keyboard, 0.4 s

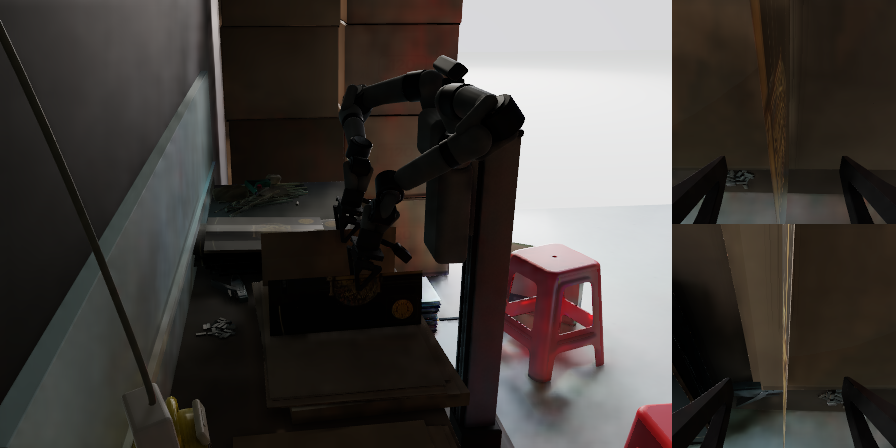R 18 680 1780, -26 97 -4, 17 1 -99, 70. L 51 693 1507, -26 96 -3, 15 1 -99, 71. Camera 872, 0 34 94, 100 0 0

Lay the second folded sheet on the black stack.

R> x2 L> w1 x2
